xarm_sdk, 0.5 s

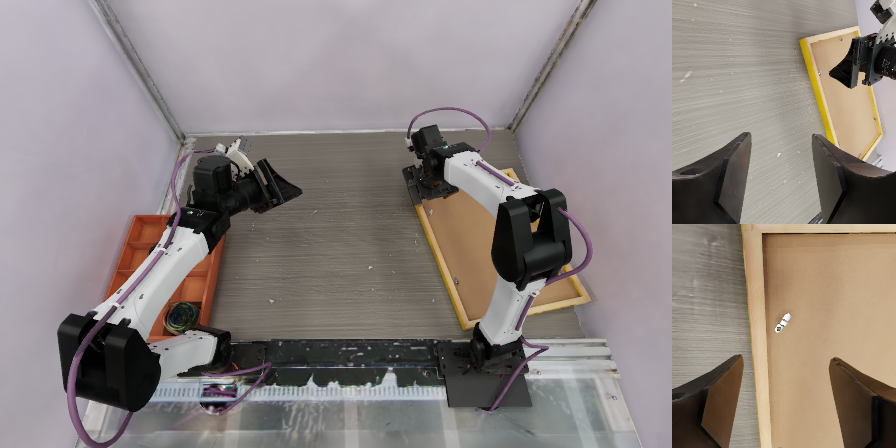R 404 -231 94, 42 -14 -90, 20 -95 24, 65. L 332 136 230, 69 -59 -42, -17 -69 70, 48. Camera -115 14 859, 50 2 -87, 0 -100 -2
right.set_servo_cartesian([403.9, -230.6, 94.0, 164.9, -21.7, 17.7])
right.set_gripper_position(627)
left.set_servo_cartesian([331.7, 135.7, 230.2, 120.6, -35.2, 30.5])
left.set_gripper_position(458)

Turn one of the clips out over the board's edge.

right.set_servo_cartesian([418.6, -229.4, 59.3, 178.8, -1.6, 11.5])
right.set_gripper_position(630)
left.set_servo_cartesian([331.9, 135.6, 230.4, 120.5, -35.2, 30.5])
left.set_gripper_position(461)
